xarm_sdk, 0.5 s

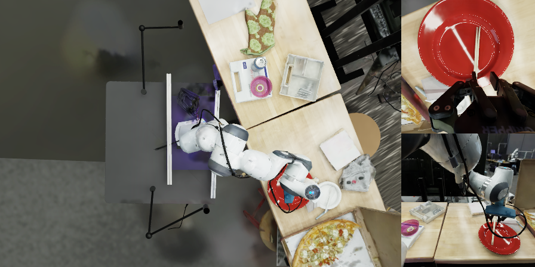R 505 -241 107, 11 -2 -99, -7 100 -2, 34. Camera -68 25 1988, 3 -1 -100, 100 1 3
arm.set_servo_cartesian([504.7, -240.9, 106.5, -178.6, 6.3, -175.8])
arm.set_gripper_position(330)

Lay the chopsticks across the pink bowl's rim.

arm.set_servo_cartesian([517.4, -247.6, 96.9, -179.9, 6.1, -176.9])
arm.set_gripper_position(324)
